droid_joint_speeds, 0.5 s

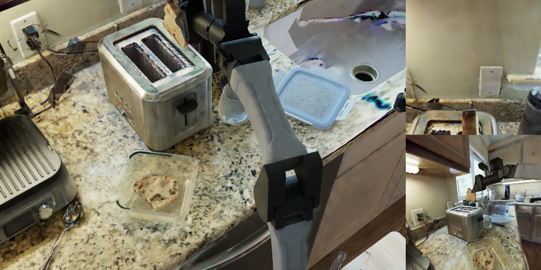R joints -20 113 126 -24 -18 -4, 555 -145 320, 99 -3 -17, -3 -100 2, 11. Camera -186 355 1025, 51 -38 -77, -60 -80 0

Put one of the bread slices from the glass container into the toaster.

[0.04, 0.25, 0.07, 0.06, 0.05, -0.03, 0.87]
